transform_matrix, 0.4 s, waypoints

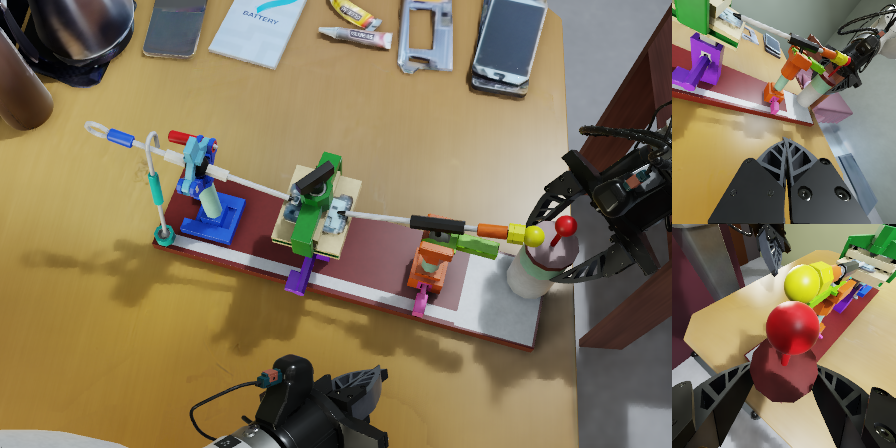R 407 -161 93, -37 61 -70, 82 57 6, 53. L 251 17 89, 64 -57 -52, -27 -80 54, 0. Camera 92 42 834, 40 4 -91, 11 -99 0
right matrix: -0.430 0.822 -0.373 0.407 0.550 0.566 0.614 -0.161 0.716 0.059 -0.696 0.093; gripper: 0.053
left matrix: 0.722 -0.271 0.637 0.251 0.203 -0.797 -0.569 0.017 0.662 0.540 -0.520 0.089; gripper: 0.000

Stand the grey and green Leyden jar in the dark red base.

right matrix: -0.431 0.822 -0.373 0.405 0.550 0.567 0.613 -0.156 0.715 0.059 -0.696 0.092; gripper: 0.012
